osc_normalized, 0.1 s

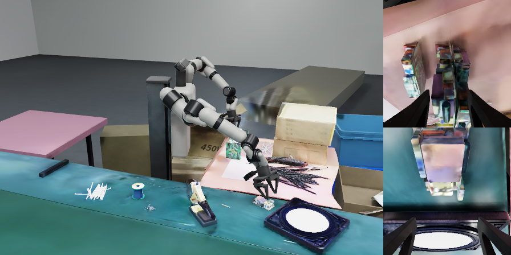R 507 -519 67, 33 -24 -91, 61 79 2, 66. L 345 209 93, 23 -9 -97, 51 86 4, 41. Base. Camera 323 -1876 863, -12 93 -34, 99 12 0

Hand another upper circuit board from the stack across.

[-0.008, -0.004, -0.007, 0.000, 0.008, -0.002, -0.51, 0.009, -0.010, -0.003, -0.002, 0.008, 0.001, 0.09, 0.000, 0.000, 0.000]
